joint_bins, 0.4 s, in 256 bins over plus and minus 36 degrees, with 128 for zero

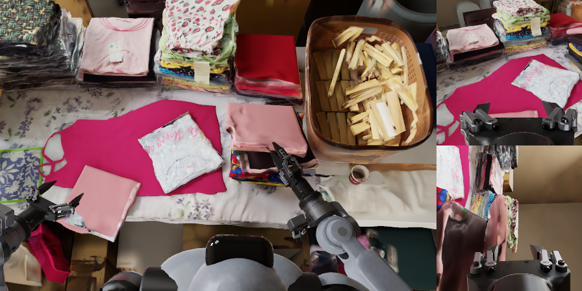R joints -91 32 29 140 -43 -10 -10, 428 -128 284, 86 50 -10, 9 5 99, 57. L joints 133 -53 -111 -123 -51 33 50, 291 452 277, 75 -30 -58, -37 -93 0, 90. Camera -14 29 1248, 42 1 -91, 3 -100 1

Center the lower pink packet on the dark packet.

225 153 68 128 126 120 70 139 128 128 128 128 128 128 128 255
